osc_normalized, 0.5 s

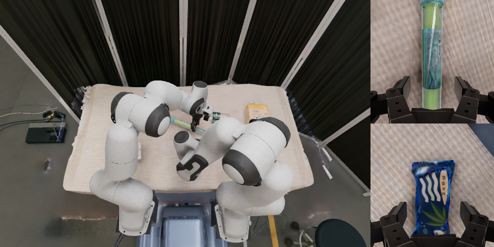R 206 -18 37, -9 -14 -99, -82 58 -1, 68. L 461 -41 42, -21 1 -98, -92 34 20, 56. Camera -163 -2 1200, 48 2 -87, 6 -100 1

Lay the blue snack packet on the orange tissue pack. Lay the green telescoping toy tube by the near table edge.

[-0.003, -0.011, -0.075, 0.000, 0.000, 0.000, -0.60, -0.016, 0.000, -0.076, 0.000, 0.000, 0.000, -0.32]
